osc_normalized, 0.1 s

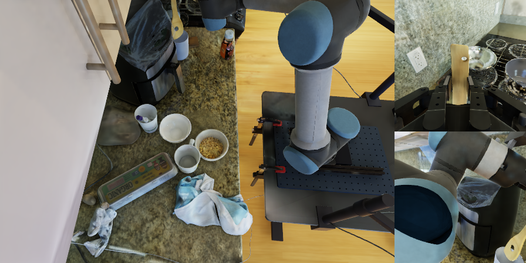R 619 -510 358, 55 -71 -45, -81 -58 -7, 23. Camera 452 443 949, 3 -45 -89, -100 -7 0

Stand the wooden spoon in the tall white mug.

[-0.001, -0.002, -0.110, 0.000, 0.000, 0.000, 1.00]
